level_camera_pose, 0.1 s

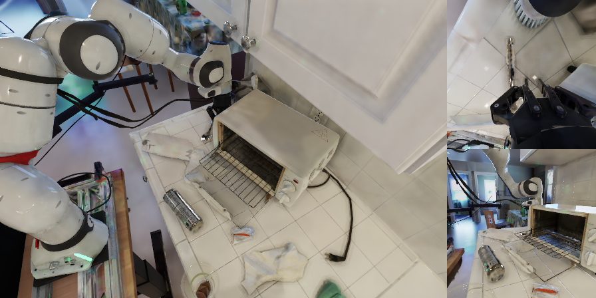R 1 738 704, 6 98 -20, 97 -10 -23, 32. Camera 755, 0 79 62, 100 0 0
R500684426506598480597490477032

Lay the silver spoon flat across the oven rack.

R497675426503598481597493476031
